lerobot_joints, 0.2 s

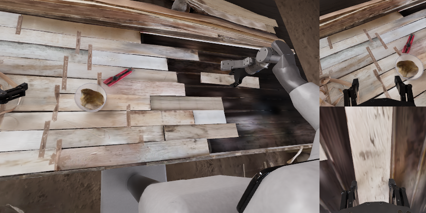R joints 80 51 -96 -57 -2 14 68, 528 -445 60, 12 -12 -98, 99 -8 13, 61. L joints 23 43 -57 -119 -14 60 -70, 361 439 247, 76 -29 -58, -36 -93 0, 72. Camera 145 195 701, 31 -30 -90, -8 -95 29
{"right_j1.pos": 79.9, "right_j2.pos": 51.2, "right_j3.pos": -95.6, "right_j4.pos": -57.4, "right_j5.pos": -1.5, "right_j6.pos": 14.1, "right_j7.pos": 68.4, "right_grip.pos": 84, "left_j1.pos": 23.4, "left_j2.pos": 42.8, "left_j3.pos": -57.4, "left_j4.pos": -119.2, "left_j5.pos": -14.4, "left_j6.pos": 59.7, "left_j7.pos": -69.8, "left_grip.pos": 100}

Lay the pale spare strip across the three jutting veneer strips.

{"right_j1.pos": 85.4, "right_j2.pos": 53.6, "right_j3.pos": -102.6, "right_j4.pos": -67.8, "right_j5.pos": -7.3, "right_j6.pos": 2.5, "right_j7.pos": 64.4, "right_grip.pos": 70, "left_j1.pos": 23.4, "left_j2.pos": 42.8, "left_j3.pos": -57.4, "left_j4.pos": -119.2, "left_j5.pos": -14.4, "left_j6.pos": 59.7, "left_j7.pos": -69.8, "left_grip.pos": 100}
